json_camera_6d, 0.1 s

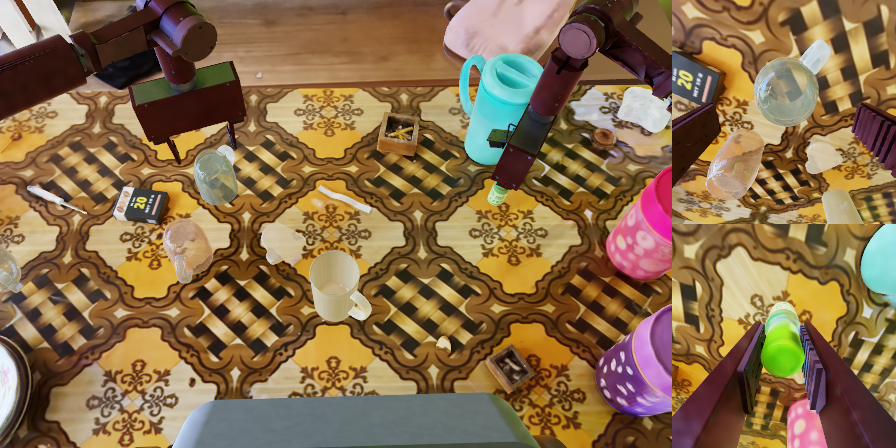R 291 -82 914, -2 49 87, 50 -75 43, 21. L -229 -133 945, -1 49 87, 94 -29 17, 91. Camera 898, 0 -49 -87
{"right": {"position": [0.291, -0.082, 0.914], "rotation": [-0.864, -0.449, 0.228, 0.503, -0.747, 0.435], "gripper": 0.021}, "left": {"position": [-0.229, -0.133, 0.945], "rotation": [-0.342, -0.818, 0.462, 0.940, -0.295, 0.174], "gripper": 0.091}}

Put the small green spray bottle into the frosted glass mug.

{"right": {"position": [0.176, -0.067, 0.867], "rotation": [-0.919, -0.357, 0.169, 0.394, -0.793, 0.465], "gripper": 0.016}, "left": {"position": [-0.229, -0.133, 0.946], "rotation": [-0.342, -0.818, 0.462, 0.939, -0.295, 0.175], "gripper": 0.092}}
